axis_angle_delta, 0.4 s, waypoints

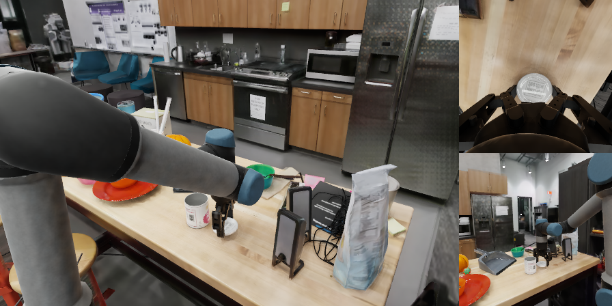R 485 43 22, 0 0 -100, -99 -17 0, 76. Camera -133 -322 611, 79 43 -44, 46 -88 -4

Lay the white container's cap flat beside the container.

position: -0.2 -0.1 -0.9; rotation: 0.11 0.93 -0.35 0.4; gripper: 6.0
